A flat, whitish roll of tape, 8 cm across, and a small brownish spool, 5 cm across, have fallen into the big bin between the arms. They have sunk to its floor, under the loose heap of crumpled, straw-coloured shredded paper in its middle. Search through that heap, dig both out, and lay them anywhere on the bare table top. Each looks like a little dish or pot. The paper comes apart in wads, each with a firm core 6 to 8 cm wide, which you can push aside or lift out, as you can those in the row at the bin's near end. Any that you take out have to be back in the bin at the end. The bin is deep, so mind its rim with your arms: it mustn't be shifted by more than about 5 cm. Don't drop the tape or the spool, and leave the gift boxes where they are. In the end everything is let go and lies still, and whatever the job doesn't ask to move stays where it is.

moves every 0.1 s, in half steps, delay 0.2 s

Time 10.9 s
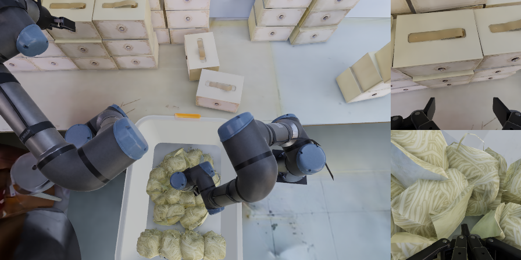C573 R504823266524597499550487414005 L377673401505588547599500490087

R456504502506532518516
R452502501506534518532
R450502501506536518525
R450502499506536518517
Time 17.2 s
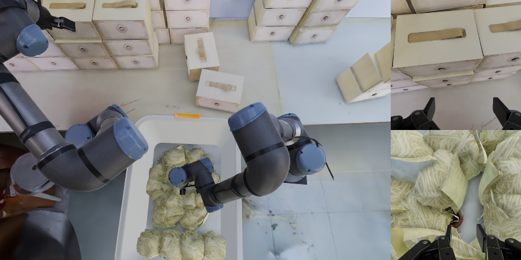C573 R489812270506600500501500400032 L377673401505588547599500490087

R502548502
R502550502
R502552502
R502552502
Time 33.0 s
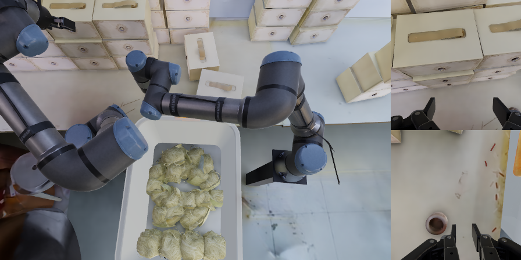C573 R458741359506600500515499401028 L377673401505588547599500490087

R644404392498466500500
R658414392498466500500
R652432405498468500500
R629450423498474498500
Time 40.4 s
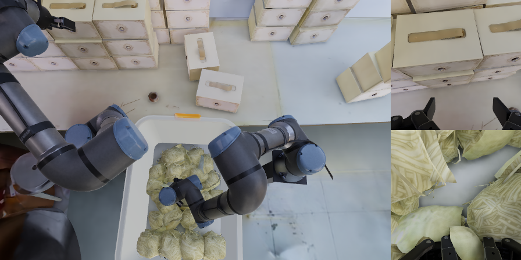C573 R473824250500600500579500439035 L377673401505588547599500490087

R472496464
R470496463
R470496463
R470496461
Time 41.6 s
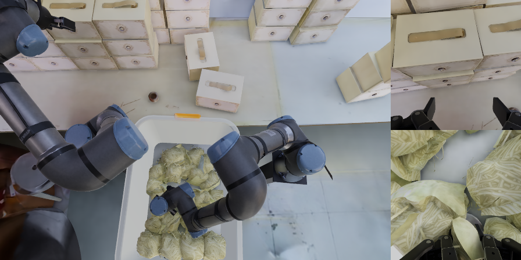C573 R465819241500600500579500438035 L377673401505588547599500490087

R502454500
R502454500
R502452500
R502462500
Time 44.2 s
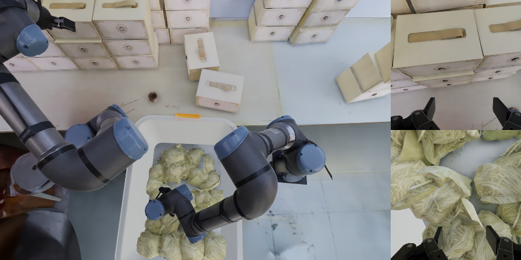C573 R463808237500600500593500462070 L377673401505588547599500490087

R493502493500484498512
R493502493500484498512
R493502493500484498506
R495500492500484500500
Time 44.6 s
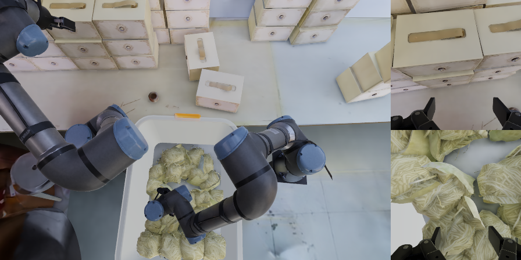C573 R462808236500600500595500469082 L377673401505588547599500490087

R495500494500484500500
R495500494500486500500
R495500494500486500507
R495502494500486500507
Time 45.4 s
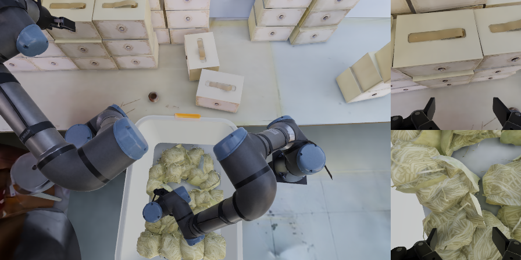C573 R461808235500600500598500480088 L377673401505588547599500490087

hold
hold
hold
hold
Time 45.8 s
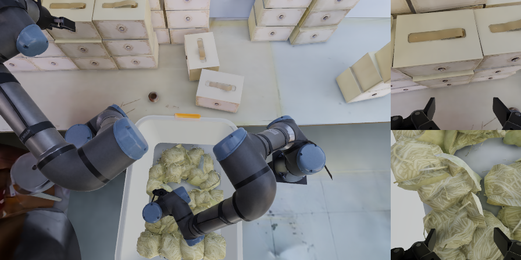C573 R461808235500600500598500483088 L377673401505588547599500490087

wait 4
R500512500500498500500
R498522498500496500500
R498534496500492500500
R498536496500492500500
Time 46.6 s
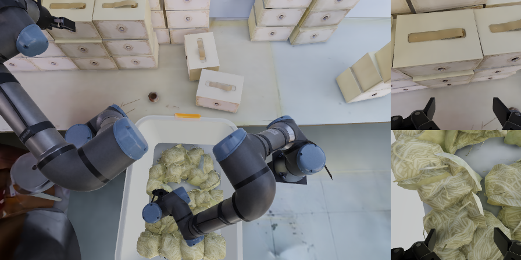C573 R461809234500600500599500484088 L377673401505588547599500490087

R498540496500494500500
R498542496
R498544498
R498546498500498500500
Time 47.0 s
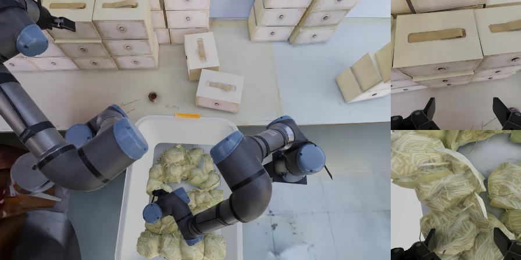C573 R461814234500600500599500486088 L377673401505588547599500490087

R498548498
R500540498
R500536498
R500534500
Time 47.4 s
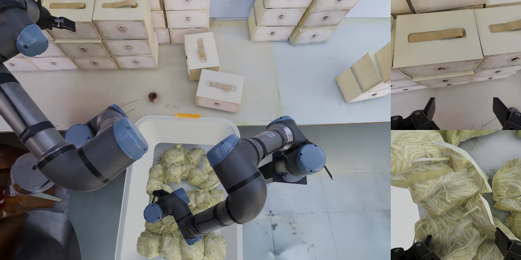C573 R461820234500600500599500487088 L377673401505588547599500490087

R500530500
R500528500
R504528502
R508530503
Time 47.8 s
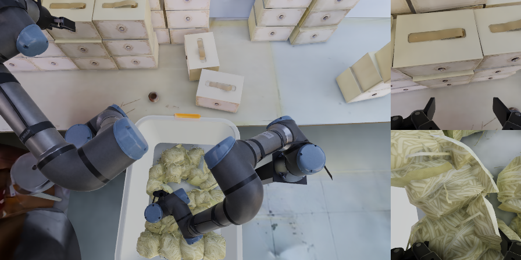C573 R459822233499600500599501487088 L377673401505588547599500490087

R500500500500500500500
hold
R502496502
R502486502
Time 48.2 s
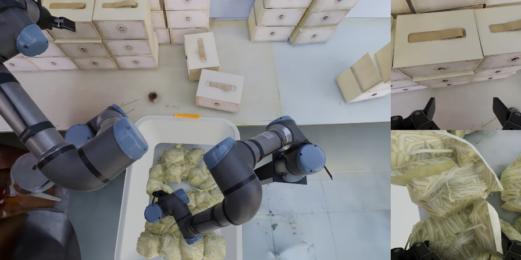C573 R459822233499600500599501487088 L377673401505588547599500490087

R496486500501500506500
R490486497501500512500
R479486494500500522500
R471488493501500530500
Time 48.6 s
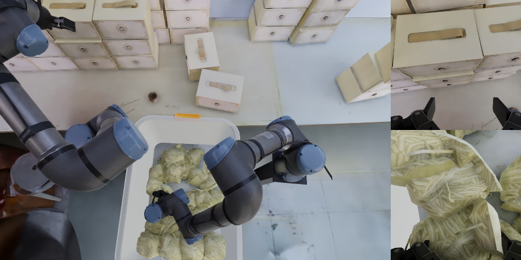C573 R459822233498600500599502487088 L377673401505588547599500490087

R473494493501500528500
R477498494500500524500
R486506497502500516500
R492514499501500508500
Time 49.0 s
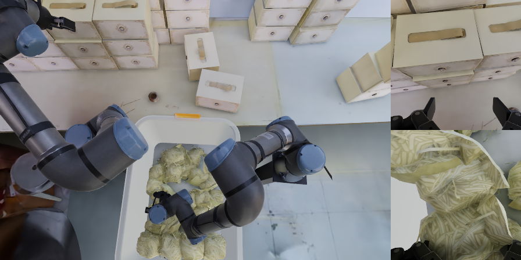C573 R456821232487599500598513487088 L377673401505588547599500490087

R498520500
R500522500
R500516500500500500460
R502512500500500500460
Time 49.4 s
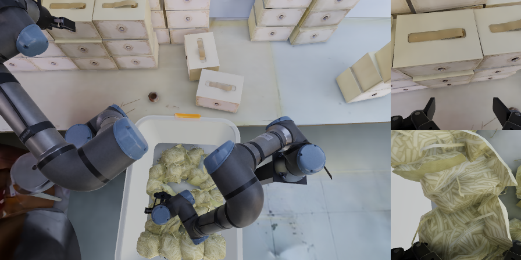C573 R455822232483599501598517488088 L377673401505588547599500490087

R504510502500500500460
R504508502
R506504503500500500460
R509498507500500498460
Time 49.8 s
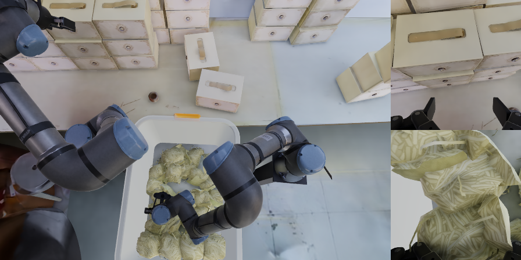C573 R454823232482598500598517487085 L377673401505588547599500490087

R509500507502500498460
R509500507502500498460
R509502505502500498460
R507504505502500498460
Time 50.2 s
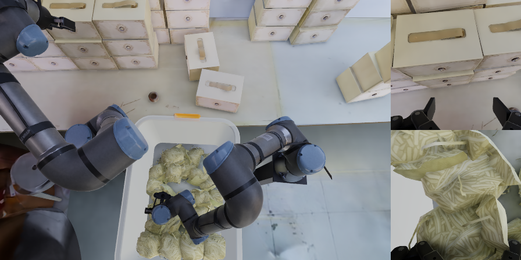C573 R454822232482598500598517487081 L377673401505588547599500490087

R507504505500500498460
R507504505500500498460
R507504505500500498460
R507504505
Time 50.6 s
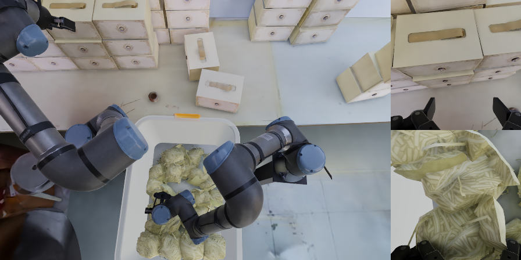C573 R454822232483598501598517488079 L377673401505588547599500490087

R507504505
R507504505
R507504505
R507494505
R509482505
R511472507
R511462509502500500460
R509458507500500500460
R507454509500500500460
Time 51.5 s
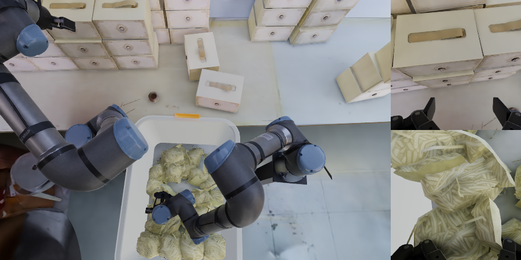C573 R455820233484599501598516488069 L377673401505588547599500490087

R509452509500500500460
R511450509500500500460
R509458509500500500460
R511458509500500500460
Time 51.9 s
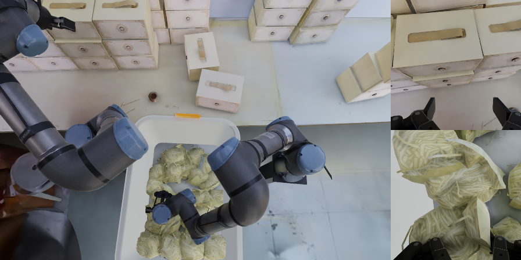C573 R456815233484599501598516488054 L377673401505588547599500490087

R511458511500500500460
R513456513500500500460
R513458513500500500460
R509468511500500500460
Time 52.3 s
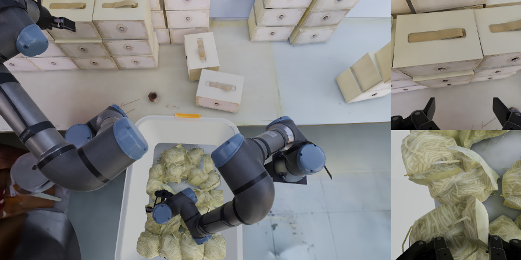C573 R458810234484599501598516488050 L377673401505588547599500490087

R507478507
R503486506
R502490504
R500494504
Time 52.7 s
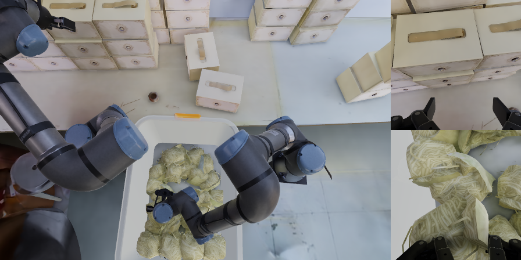C573 R459807235484599501598516488049 L377673401505588547599500490087

R500496502
hold
hold
hold
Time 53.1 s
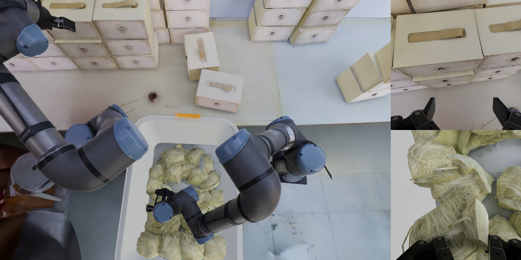C573 R459806235484599501598516488049 L377673401505588547599500490087

hold
R530526539499500494490
R600578625500500482490
R678620700499500468490
R664608683499500472490
R632582638500500478490
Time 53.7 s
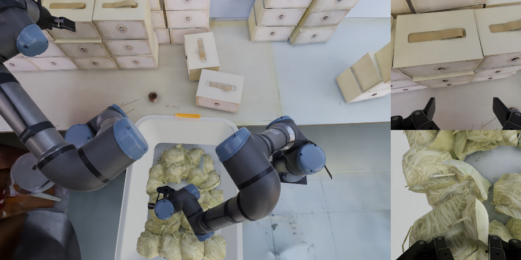C573 R465811244488599501598512488049 L377673401505588547599500490087

R619564613498500480490
R581542573499500486490
R557528549499500490490
R535518529
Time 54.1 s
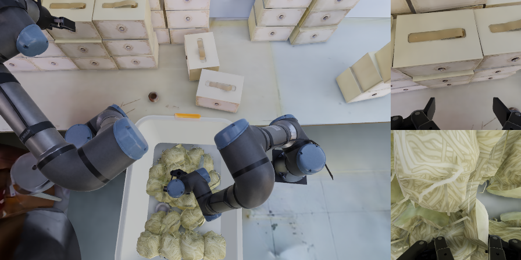C573 R483822262498600500599502488049 L377673401505588547599500490087

R517510514
R511508507
R507506505
R504506504
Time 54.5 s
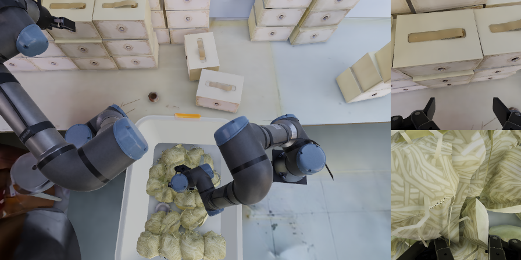C573 R486823265500600500599500488049 L377673401505588547599500490087

R502504502
hold
hold
R500502500500500500522
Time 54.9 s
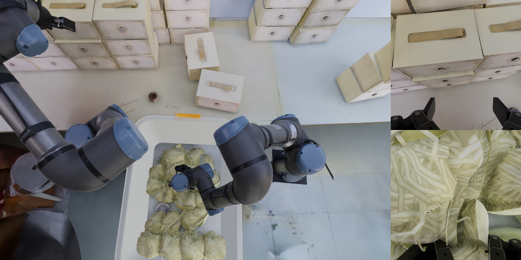C573 R486823265500600500599500488049 L377673401505588547599500490087

R500500500500500500522
R500500500500500500522
R500500498500500500522
R500500498500500500522
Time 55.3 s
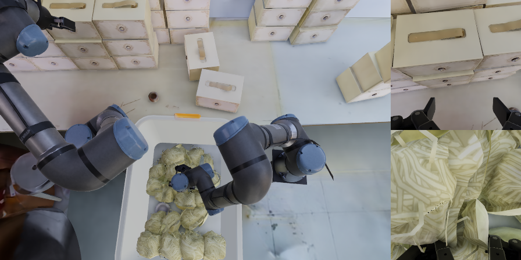C573 R486824265500600500599500488056 L377673401505588547599500490087

R498498496500500500507
R498498496
R498498498
R496498496
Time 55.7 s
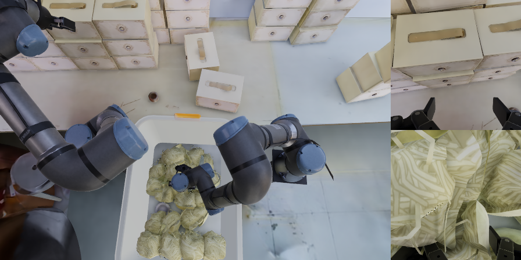C573 R487824266501600500599499488071 L377673401505588547599500490087

R496498496
hold
hold
hold
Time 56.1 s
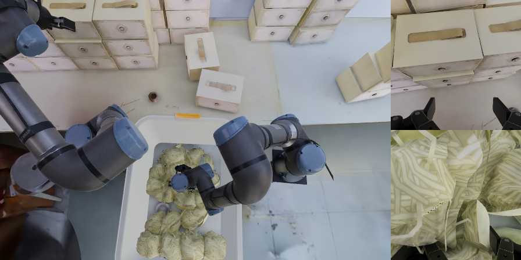C573 R486824265501600500599499488070 L377673401505588547599500490087

R500488502
R500476502
R500464502
R502464502
R502462500
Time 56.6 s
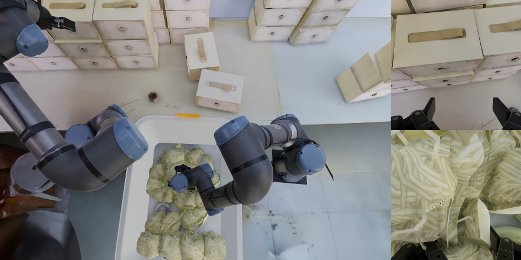C573 R486821265500600500599500488070 L377673401505588547599500490087

R500460498
R500458496
R497454494
R497464494
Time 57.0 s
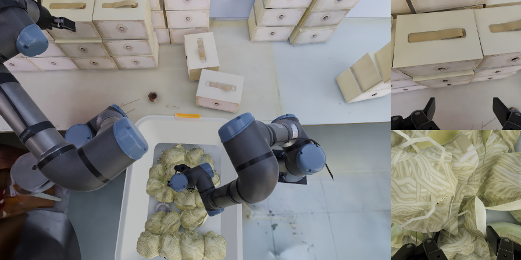C573 R485816265500600500599500488070 L377673401505588547599500490087

R500474496
R500484498
R500492500
R500496500
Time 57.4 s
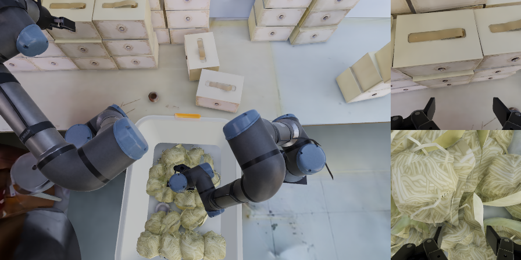C573 R485813264501600500599500488070 L377673401505588547599500490087

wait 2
R491500487500492500500
R463498449500474500500
R430494400500450500500
R408492356500430500500
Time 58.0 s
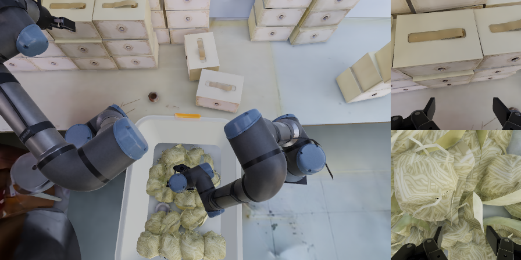C573 R483812262500600500600500492070 L377673401505588547599500490087

R402492337500422500500
R416492353500430500500
R441494393500450500500
R465498433500468500500
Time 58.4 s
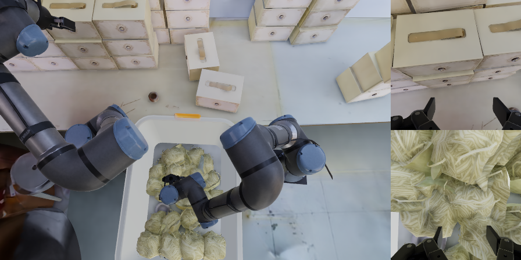C573 R472811244500600500598500521070 L377673401505588547599500490087

R483500466500484500500
R492504483500492500500
R497504492
R500506498
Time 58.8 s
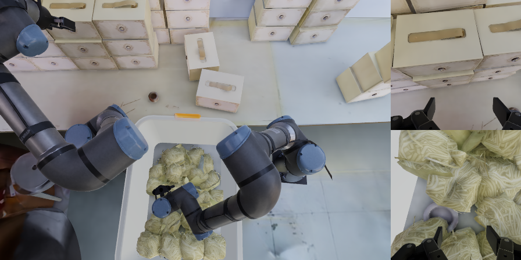C573 R469810238500600500595500530070 L377673401505588547599500490087

R502504500
R502504502
hold
hold
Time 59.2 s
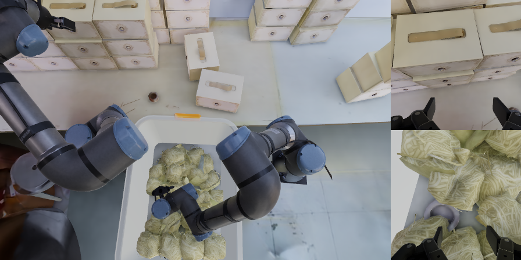C573 R469810238500600500595500531070 L377673401505588547599500490087

hold
hold
R494510497500502500466
R487518493500504500466
R483526490500506500466
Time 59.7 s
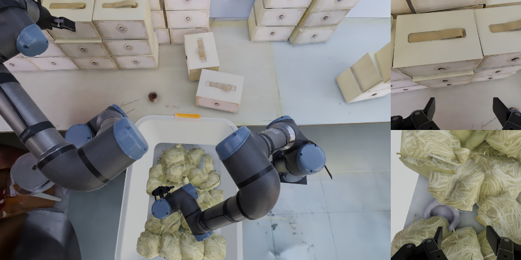C573 R469811238500600500595500531070 L377673401505588547599500490087

R481532490500506500490
R485538491500506500475
R487542493500504500489
R489546493
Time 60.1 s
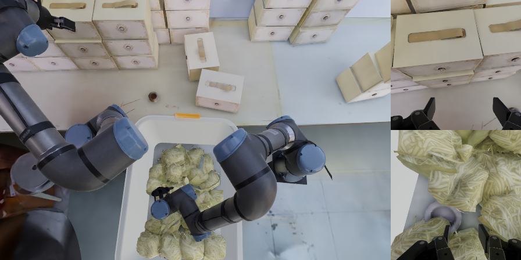C573 R467815237500600500596500528036 L377673401505588547599500490087

R491546495
R491542495
R494542497
R496544496
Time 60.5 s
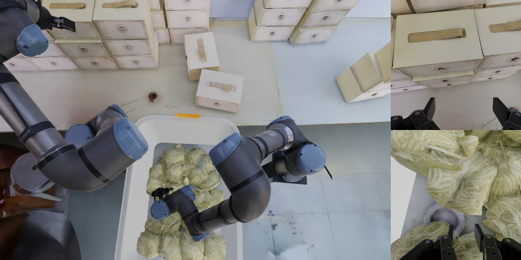C573 R467820237500600500596500528036 L377673401505588547599500490087

R496546496
R496536498
R498530498
R498524498
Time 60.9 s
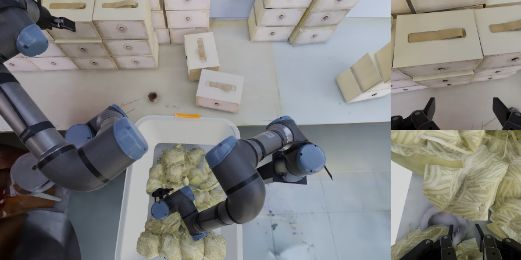C573 R466825236500600500596500528036 L377673401505588547599500490087

R498520498
R498518498
R498518498
R496518498
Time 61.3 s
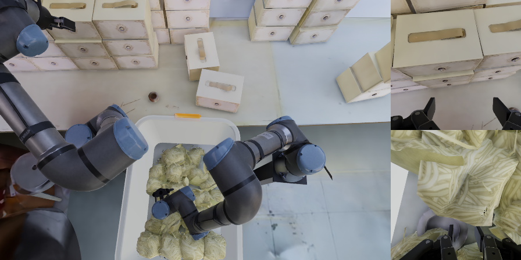C573 R466828236500600500596500528036 L377673401505588547599500490087

R496512498500500500464
R496508498500500500464
R498504498500500500464
hold
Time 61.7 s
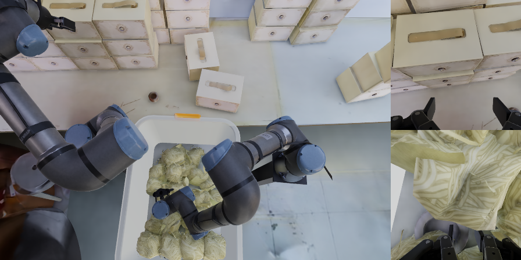C573 R466830236500600500596500528032 L377673401505588547599500490087

R498500498500500500472
R498500498500500500485
R498498498500500500485
R500498500500500500485
